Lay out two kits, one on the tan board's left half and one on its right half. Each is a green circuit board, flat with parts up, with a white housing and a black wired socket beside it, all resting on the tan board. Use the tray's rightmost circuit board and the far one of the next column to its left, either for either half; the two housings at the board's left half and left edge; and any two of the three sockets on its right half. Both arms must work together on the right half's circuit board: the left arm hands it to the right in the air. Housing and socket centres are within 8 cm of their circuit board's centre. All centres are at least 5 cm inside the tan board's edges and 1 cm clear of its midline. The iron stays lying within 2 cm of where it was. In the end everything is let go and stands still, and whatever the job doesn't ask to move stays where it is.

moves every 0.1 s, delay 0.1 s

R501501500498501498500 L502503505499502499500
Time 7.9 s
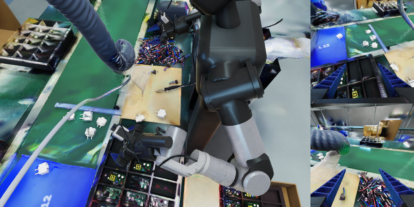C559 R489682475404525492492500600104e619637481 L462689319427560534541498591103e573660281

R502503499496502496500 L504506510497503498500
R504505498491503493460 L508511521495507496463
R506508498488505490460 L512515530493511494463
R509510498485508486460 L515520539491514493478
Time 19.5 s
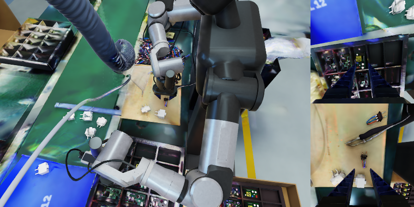C559 R513718389502599517599500487054e506633445 L457705292477597507531500595041e532642268

R491499460485505502500
R494500471489503501500
R497500482493502500500
R498500492496501500500
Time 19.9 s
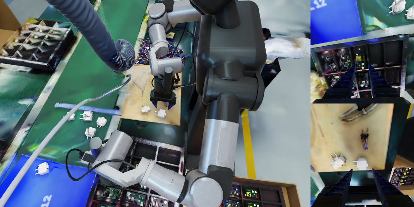C559 R510717375500600498598500482061e507635445 L457706292477597507531500595041e532642268

R499500497
hold
hold
hold
R500503499 L500504498
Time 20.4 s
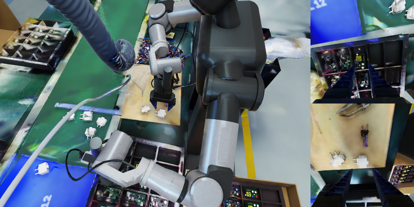C559 R510717374500600496598500481061e507635445 L457706292477597507531500595041e532642268

R500506500 L499508497
R501512500 L499515496
R501516499500501500500 L499519495
R501517499 L500518497
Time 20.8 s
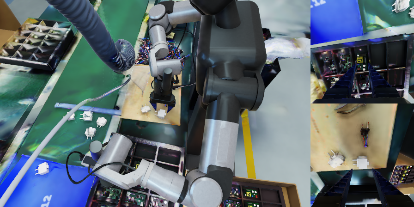C559 R509720373499600495598500481061e508637445 L457710291477597507531500595041e532643268

R501516500 L501516499
R501515500 L500513500
R501514501 L500511499
R501511501 L499508499
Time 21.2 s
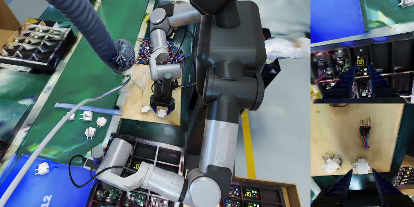C559 R510726373499600495598500480061e509640444 L457716290477597507531500595041e533646270

R501508501 L499507499
R501505500 L499504500
R501503500 L499502500
R501502500499500500460 L499501500500500500460
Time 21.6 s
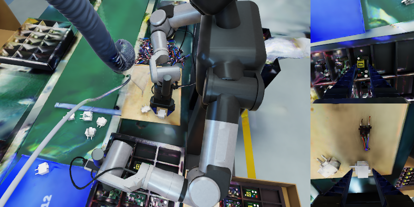C559 R510729373499600496598500480061e509641444 L457718290477597507531500595041e533647270

R500501500499500500460 L499500500500500500460
R501501501500500500460 L499500501500500500468
R501501501500500500460 L500500501500500500468
R501501501500500500460 L500500500500500500468
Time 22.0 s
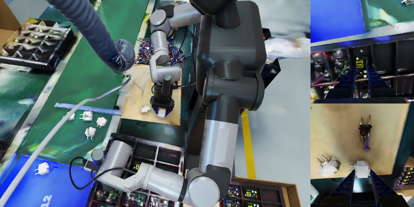C559 R510729373499600495598500480044e509641444 L457718290477597507531500595033e533647270

R501501501500500500460
R501495501 L500495500
R501490501 L500490500
R499480499 L499479501
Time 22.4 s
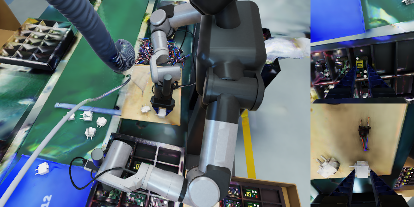C559 R510728373500600495598499480044e509641444 L457717290477597507531500595033e533646270

R498472498 L499472500
R498476498 L498476500
R498483499 L499483500
R499491499 L499491500
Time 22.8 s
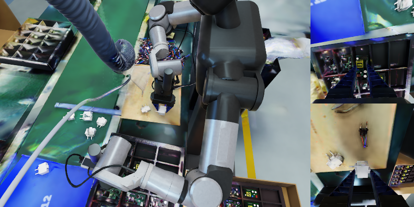C559 R510720373500600495598499480044e508637445 L457709290477597507531500595033e532643268

R498496498 L499496500
R499498499
hold
Re502504500
Re502504500
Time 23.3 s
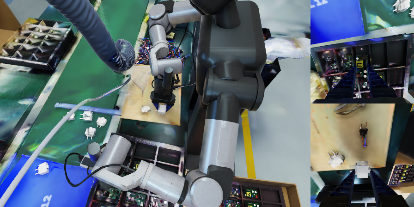C559 R510718373499600495598500480044e507636445 L457707290477597507531500595033e532642268

hold
hold
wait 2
R501500507500502500490 L503500506500497500490
R502500514501504500490 L506499511500494499490
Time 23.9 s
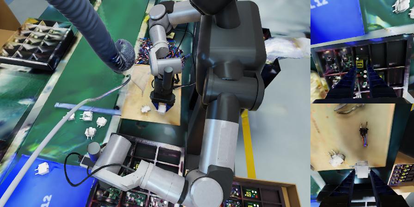C559 R510718373499600495598500479044e508637447 L457707290477597507530500596033e532642268

R504501528501508500490 L512499525500488498490
R507501539500511500490 L516499536500482497490
R510501552500515499490 L521497548501479497490
R512500558500517499490 L524496552500475497490e483505509
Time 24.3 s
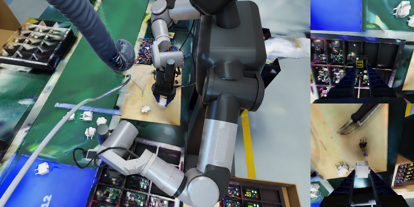C559 R511718386498600495594500466044e512636459 L463706301480598502505499600033e530645270

R512501560500517499490e535504558 L525497556500475498490e477504512
R513501560500517499490e542502556 L526497554499475498490
R512500560500519500490 L526499556500475498490
R512499559500518500490 L524499556500475499490
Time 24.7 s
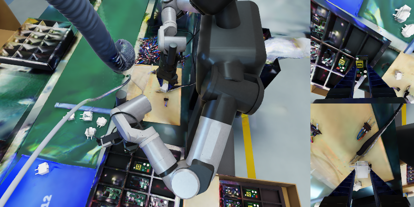C559 R515718412497600496582500443044e526635482 L474705323485599494463500593033e521649277

R512501558500517499490 L525502555498475500490e453482525
R510503555500517500490e553480535 L526504554497474500490e451482533
R508509543500514500490e543488523 L527508556497473500490
R507514532500510499490 L527511558498473501490
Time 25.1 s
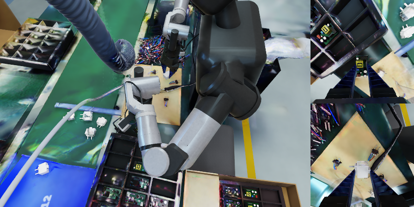C559 R519719435496600496565500424044e545627498 L484707345490599487429502571033e504647290

R503519519500506500490 L527514555497473501490
R502522511501503500490 L526515552496474501490e476500562
R503519504 L524517550496475502490e485503562
R501514502 L522518548497476502490
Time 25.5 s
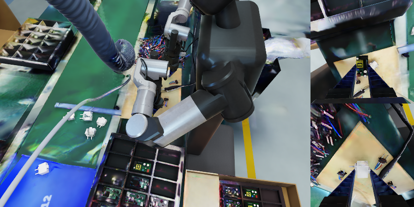C559 R520726441496600497560500420044e552627501 L496712368495598480406502534033e493648314

R501509501 L517522537497481502490
R501505502 L513525528497485502490
R501503502500500500514 L508525515498491501490e500498520
R501502501500500500511 L504525506499497500490e495492509
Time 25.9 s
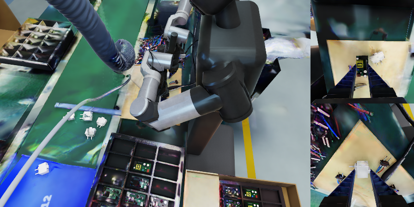C559 R520729441496600496560500420044e552629500 L503721383499597476400501509033e494653332

R501501502500500499508 L497518500
R501501502 L499514500
R500497502 L499508501
R500494501 L500505499e492486503
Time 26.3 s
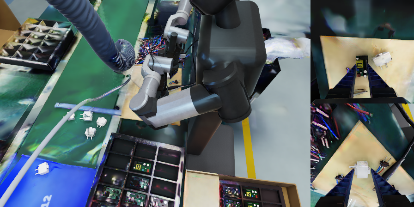C559 R521729441496600496560499420054e552629501 L503728383499597476400500507033e493651334

R500486500 L500502500500500500514e489481504
R499480500 L496500499500501501512
R498478499e503491503 L498500500500500501510
R499479499e504492503
